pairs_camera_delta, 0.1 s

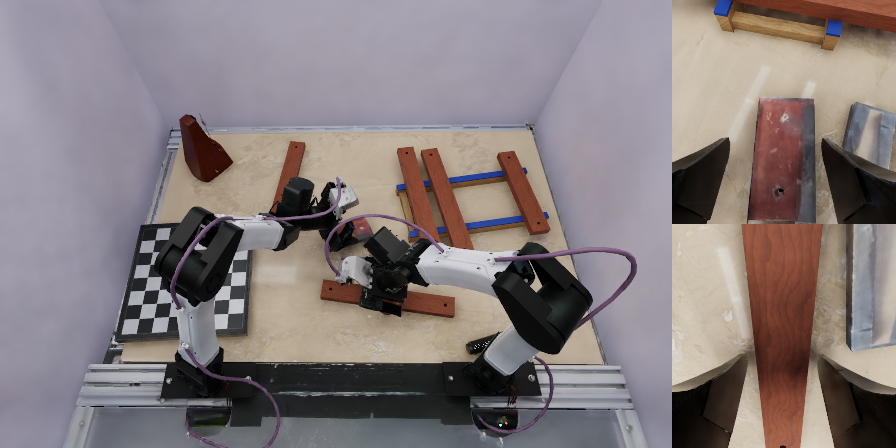R 120 175 985, -31 43 85, 14 -86 49, 68. L 32 -1 1047, 84 -7 54, 36 81 -47, 86. Camera 963, -3 -51 -86

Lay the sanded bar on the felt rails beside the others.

R: position x=+0 y=+0 z=+0 grip=-41 | L: position x=-49 y=-56 z=-10 rotation rx=-6.0 ry=-12.2 rz=-12.7 grip=-5
